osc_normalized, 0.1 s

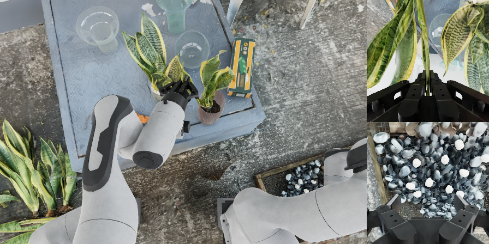R 114 -670 181, -3 10 -99, -96 -28 0, 85. L 453 -39 668, 84 -26 -47, 17 96 -24, 5. Camera 113 -47 1406, 26 2 -96, 0 -100 -2

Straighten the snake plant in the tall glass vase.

[0.000, 0.000, 0.000, 0.000, 0.000, 0.000, -1.00, -0.011, -0.006, -0.008, 0.000, 0.000, 0.000, 1.00]
